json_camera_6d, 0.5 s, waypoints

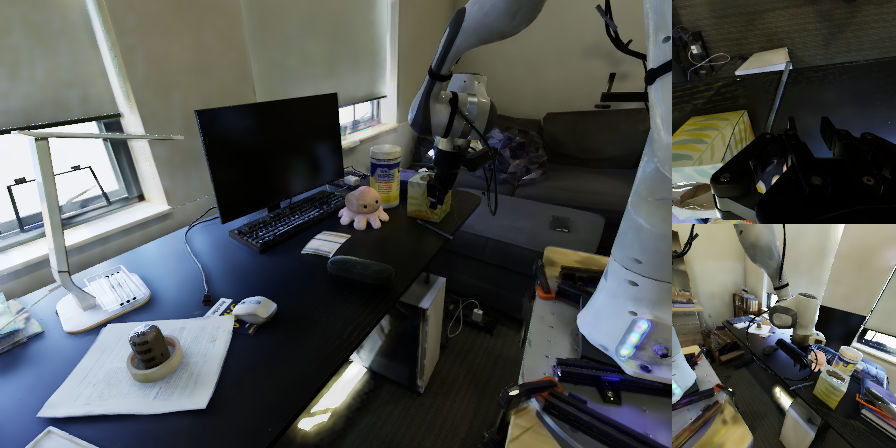R 290 -60 976, -6 84 55, -69 36 -63, 33. Camera 499, -5 -90 -44
{"arm": {"position": [0.290, -0.060, 0.976], "rotation": [0.722, 0.412, -0.556, -0.690, 0.363, -0.626], "gripper": 0.033}}

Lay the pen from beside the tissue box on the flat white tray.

{"arm": {"position": [0.320, -0.065, 0.999], "rotation": [0.490, 0.515, -0.703, -0.871, 0.261, -0.416], "gripper": 0.033}}
